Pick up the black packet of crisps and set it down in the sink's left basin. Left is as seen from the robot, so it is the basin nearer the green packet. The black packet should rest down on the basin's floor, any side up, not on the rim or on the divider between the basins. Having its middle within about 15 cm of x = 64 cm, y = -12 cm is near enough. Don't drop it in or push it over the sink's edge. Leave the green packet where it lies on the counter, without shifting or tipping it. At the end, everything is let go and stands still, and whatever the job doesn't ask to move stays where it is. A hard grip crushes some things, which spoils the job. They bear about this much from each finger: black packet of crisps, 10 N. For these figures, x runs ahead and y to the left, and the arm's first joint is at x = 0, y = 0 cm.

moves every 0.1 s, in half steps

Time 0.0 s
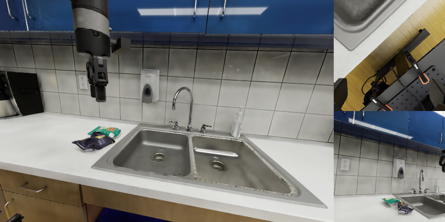C514 R454516331500600500562500422085

R486514519497500497500
R472526540493498496500
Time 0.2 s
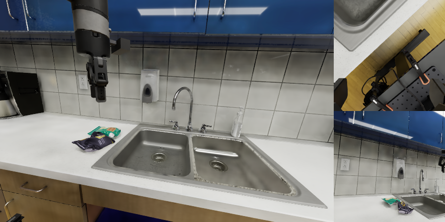C514 R452518333501600499562499422085

R452544567490498493500
R445552578488498490500
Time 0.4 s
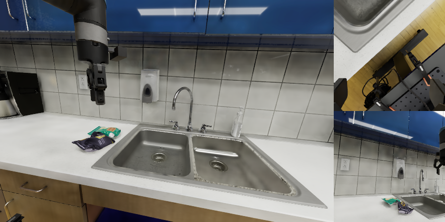C514 R448521339503600496563495422085

R432564593485498487500
R428568598483496487500
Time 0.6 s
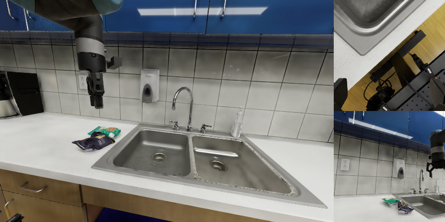C514 R442527347507599491563488423085

R425570603483496487500
R425570601485496487500
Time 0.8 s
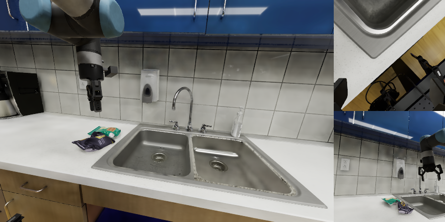C514 R435533357512598486563482425085

R425570603485498487500
R425572603483496487500
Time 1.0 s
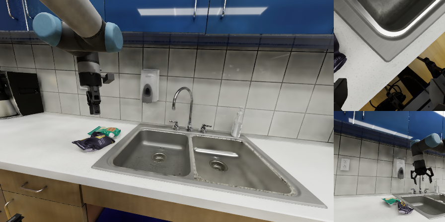C514 R429540366516597482563476426085

R427570604483496485500
R425572601483496485500
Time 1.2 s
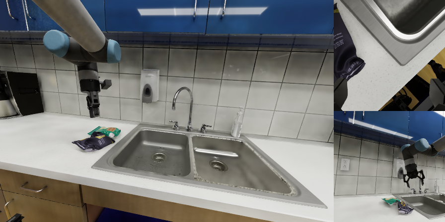C514 R422546376520595477563469428085

R425572601483498485500
R425572601483498487500
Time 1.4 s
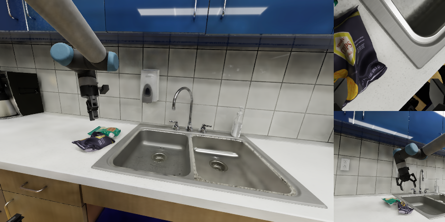C514 R415552386525593473562463430085

R432566593485496487500
R436560586487496488500
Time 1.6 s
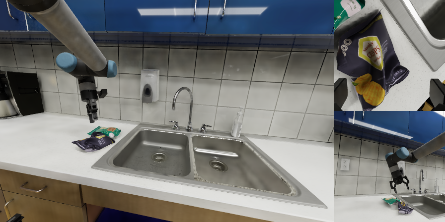C514 R409558394529591469561458433085

R450550567488498490500
R457542554490498493500
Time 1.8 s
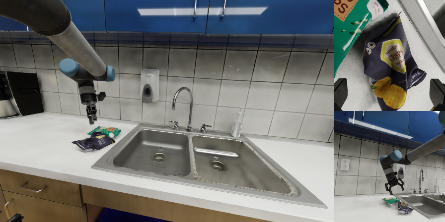C514 R405562401532589466560454435085

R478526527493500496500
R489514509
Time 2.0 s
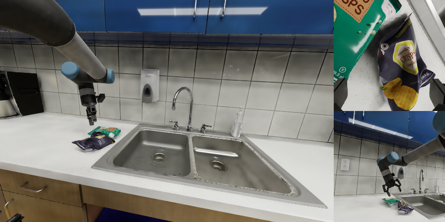C514 R403564403533588465559452436085

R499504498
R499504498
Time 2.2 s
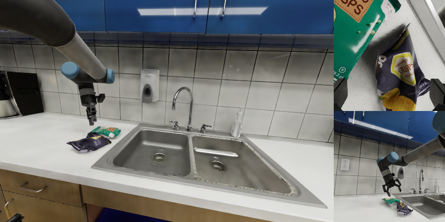C514 R403564403533588464559452435085

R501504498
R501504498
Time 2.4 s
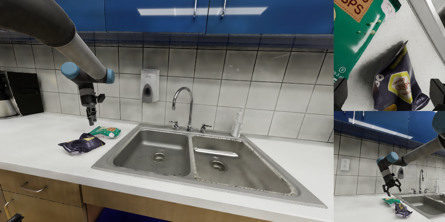C514 R403564403533588464559452436085

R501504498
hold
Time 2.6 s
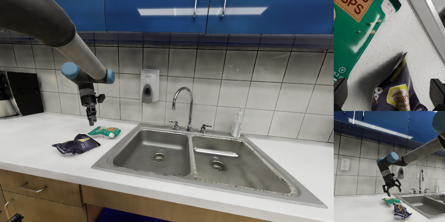C514 R403564403533587464559451436085

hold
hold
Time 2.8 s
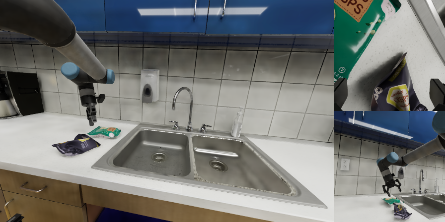C514 R403564403533587464559451436085

hold
R486500484500502500487
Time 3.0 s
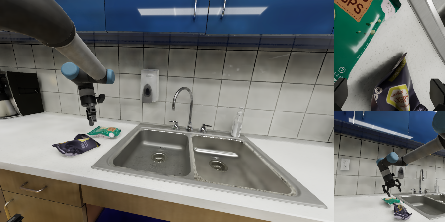C514 R403564403533587464559451436085

R471500469500506500487
R452502449500510500489
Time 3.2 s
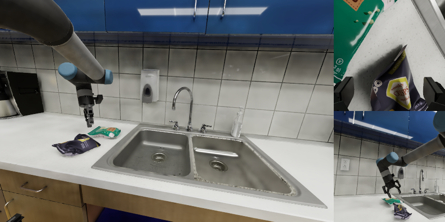C514 R400565400532587463558451435072

R444500440502512501500
R464528436502510501500
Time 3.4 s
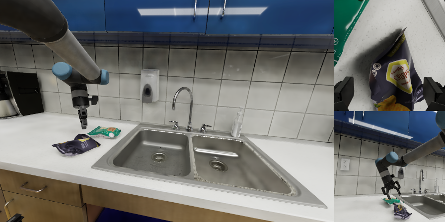C514 R395566394531587462555451433072

R490554441502508501500
R513566456
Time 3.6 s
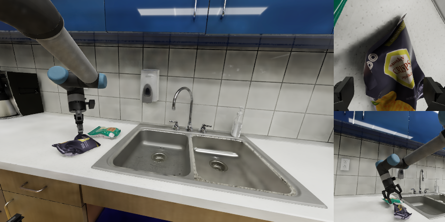C514 R394573389530587461554451432072

R518556468
R516538480
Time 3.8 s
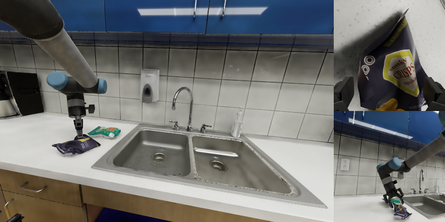C514 R396578386530587461554451431072

R515528485
R507510496
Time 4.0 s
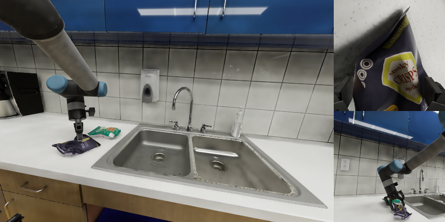C514 R397581384530587461554451431072

R506500500
R501492502
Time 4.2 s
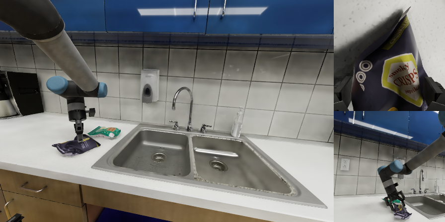C514 R397581384530587461554451431072

R501492502
R501492504
R501492504
R501494504
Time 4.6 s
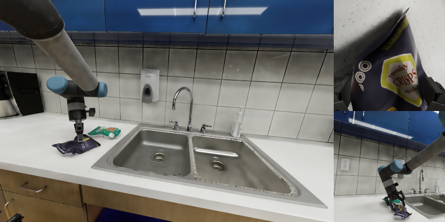C514 R397581384530587461554451431072

R501496502
hold
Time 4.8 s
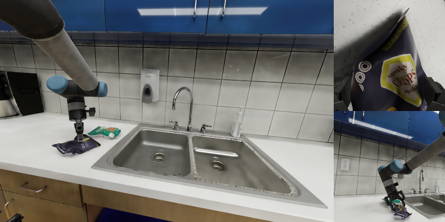C514 R397581384530587461553451431072

hold
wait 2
R500498500500500500482
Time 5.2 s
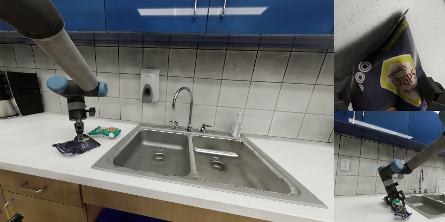C514 R397581384530587461553451431071

R500498500500500500482
R500498500500500500484
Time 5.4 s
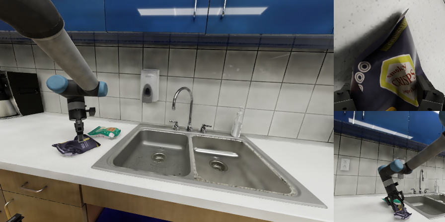C514 R397580384530587461553451431054

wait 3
R500494500
R500490500
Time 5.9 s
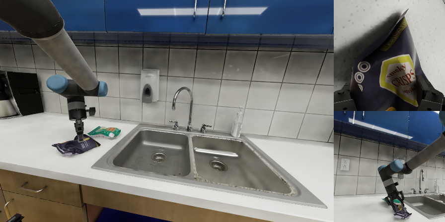C514 R397580384530587461553451431053

R500474500
R500464500
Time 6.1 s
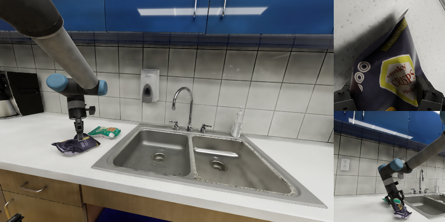C514 R397578384530587461553451431053

R500452500
R499452502
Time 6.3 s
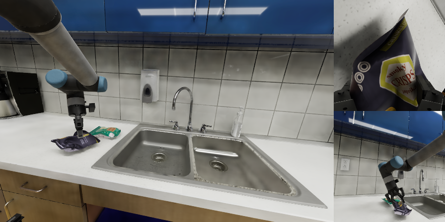C514 R397573384530587461553451431053

R499458502
R499466502
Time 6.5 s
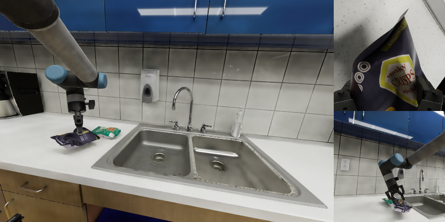C514 R397570384530587461553451431053

R500482500
R500490500
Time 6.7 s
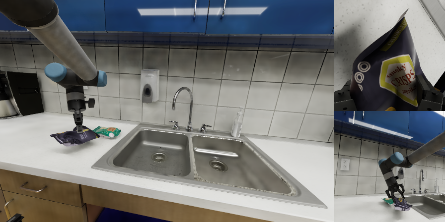C514 R397568385530587461553451431053

hold
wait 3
R523500500
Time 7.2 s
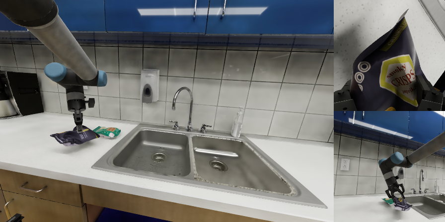C514 R398568384530587461554451431053

R545500502500496500500
R580498504500494500500
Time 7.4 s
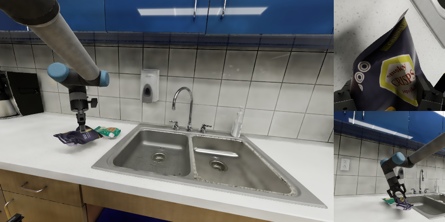C514 R402568385530587462554452431053

R599498503500492500500
R622498503500492500500
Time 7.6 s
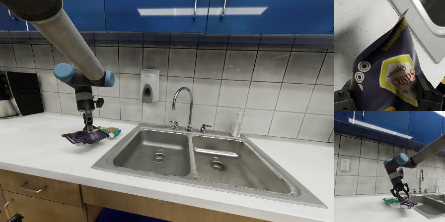C514 R412567385531588463556452433053

R634498503500492500500
R642498505500492500500
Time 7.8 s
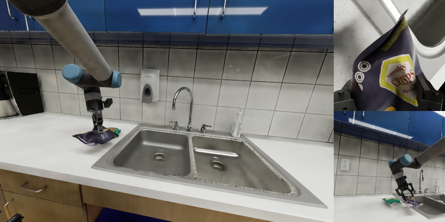C514 R424567386532588464558452434053

R643498503500490500500
R640498505498490499500
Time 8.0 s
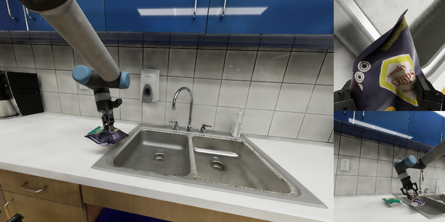C514 R437567387533588465560452436053

R641498503498490499500
R643498503498492499500
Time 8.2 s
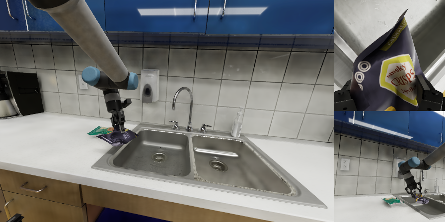C514 R447566387534588465561452437053

R643498503500490500500
R641504503500490500500
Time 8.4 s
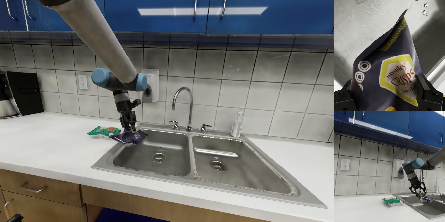C514 R463566388535588467564452440053

R641512503500490500500
R628544503498492499500
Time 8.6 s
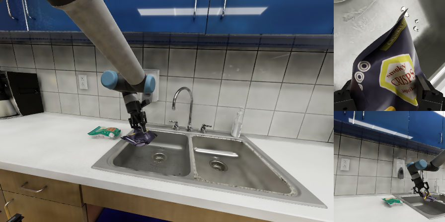C514 R476567389536588468565452441053

R616574502498494499500
R575616499
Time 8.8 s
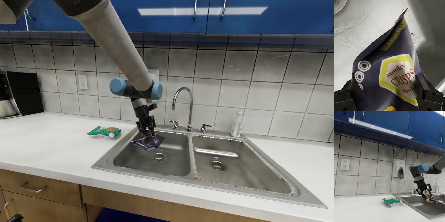C514 R486573389537588469566452442053

R547634497498496499500
R516646496
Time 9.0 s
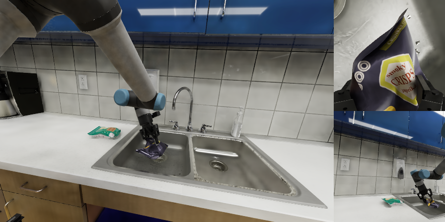C514 R489585390537588469567452443053

R505642495
R500626494
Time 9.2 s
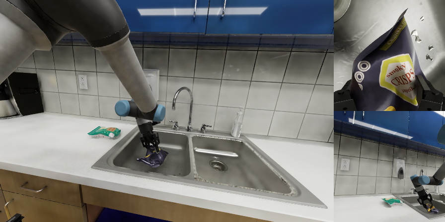C514 R490597390538588470567452443053

R498610493
R498582493
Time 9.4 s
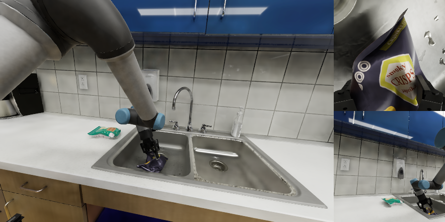C514 R490605390537588470567452443053

R496564493
R498536493
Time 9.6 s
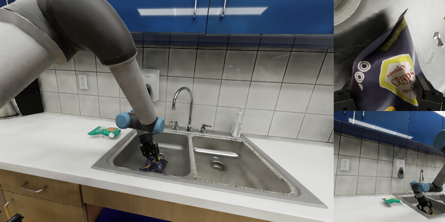C514 R490609390537588469567452443053

R498522493
R498510493
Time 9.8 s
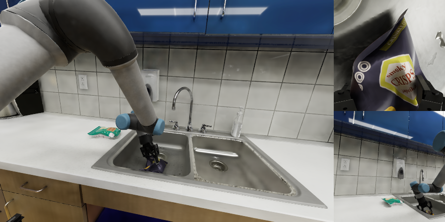C514 R490610390537588469567452443053

R498510493
R496510493
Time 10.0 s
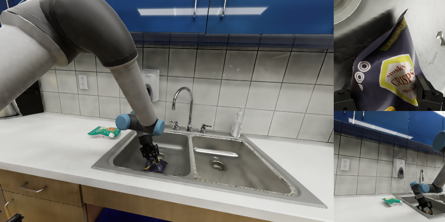C514 R490611389537587469567451444053

R497508495
R499504498
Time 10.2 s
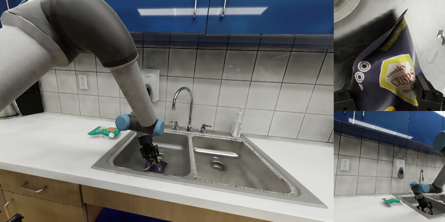C514 R490611389537587469567451444053

hold
hold
hold
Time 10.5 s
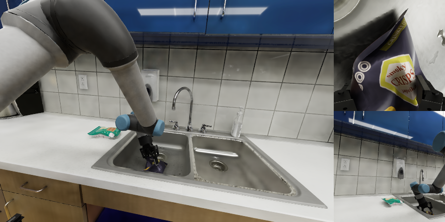C514 R490611389537587469567451444053

R498500499500500500518
R498500499500500500518
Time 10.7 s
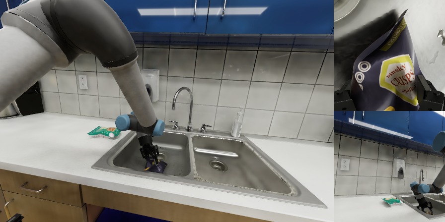C514 R489611389537587469567451444062

R500500500500500500517
hold
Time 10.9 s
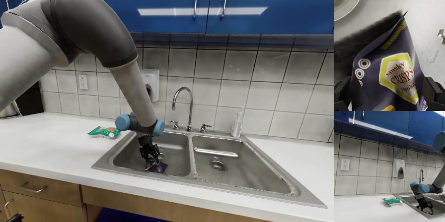C514 R489611389537587469567451444072

R491482508
R484464514
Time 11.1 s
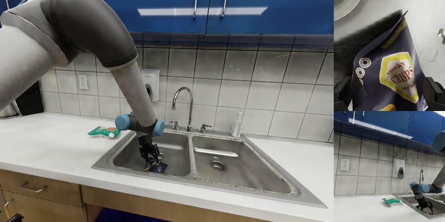C514 R489610389537587468567451444072

R474430524
R471410529
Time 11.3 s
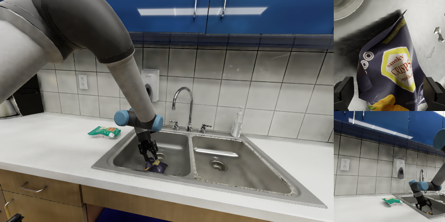C514 R486605391537587468567451444072

R476386526502500501513
R484376520502500501513
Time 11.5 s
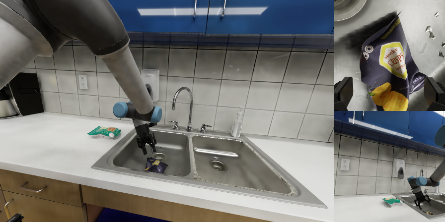C514 R484595393537587468567451444079

R493386510502500501511
R497404510
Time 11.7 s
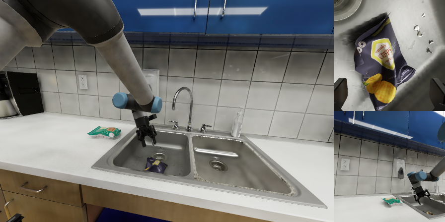C514 R483586393537587468567451445084

R500444506
R500470506
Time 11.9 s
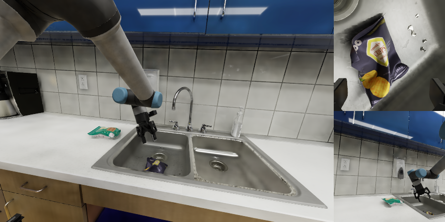C514 R483581393537587468567451444084

R499490504
R499490504
R499490504
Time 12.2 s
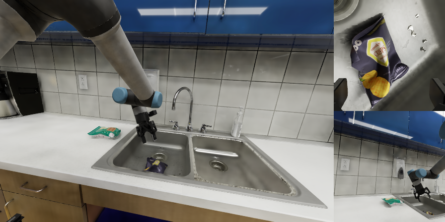C514 R483581393537587468567451444084

R499492504
R499494502
